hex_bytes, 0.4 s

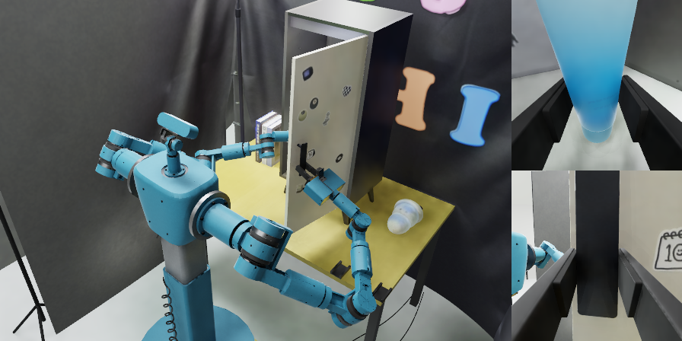R 175 962 1428, -69 -34 64, 68 0 74, 30. L 322 1056 1833, 94 15 32, 32 -1 -95, 38. Base. Camera 1454, 0 56 83, 100 0 0

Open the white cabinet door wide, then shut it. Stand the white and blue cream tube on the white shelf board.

800800800800800800AB47058188807F77F77ED855800800800
